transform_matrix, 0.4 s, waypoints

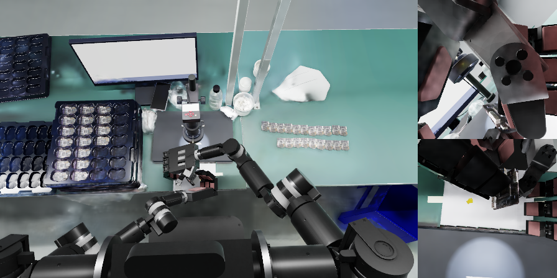R 386 25 73, -79 29 -54, 61 45 -65, 71, tips -29 89 165, -14 164 189, -20 188 165, -17 207 137. L 432 -14 68, 64 21 -74, -37 93 -6, 0, tips -14 -101 156, -23 -89 112, -30 -107 89, -29 -126 65. Camera 60 -48 1466, 34 -2 -94, -4 -100 1
right matrix: -0.052 0.610 -0.790 0.386 0.841 0.453 0.295 0.025 0.538 -0.650 -0.537 0.073; gripper: 0.071; thumb: -0.029 0.089 0.165; index: -0.014 0.164 0.189; middle: -0.020 0.188 0.165; ring: -0.017 0.207 0.137
left matrix: -0.670 -0.372 0.642 0.432 -0.316 0.926 0.207 -0.014 -0.671 -0.064 -0.738 0.068; gripper: 0.000; thumb: -0.014 -0.101 0.156; index: -0.023 -0.089 0.112; middle: -0.030 -0.107 0.089; ring: -0.029 -0.126 0.065

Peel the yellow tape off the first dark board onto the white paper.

right matrix: -0.055 0.603 -0.796 0.384 0.845 0.452 0.285 0.035 0.532 -0.657 -0.535 0.079; thumb: -0.030 0.089 0.164; index: -0.015 0.163 0.188; ring: -0.018 0.207 0.136
left matrix: -0.670 -0.372 0.642 0.432 -0.316 0.926 0.206 -0.014 -0.671 -0.065 -0.738 0.068; thumb: -0.015 -0.101 0.156; middle: -0.029 -0.106 0.088; ring: -0.028 -0.125 0.064
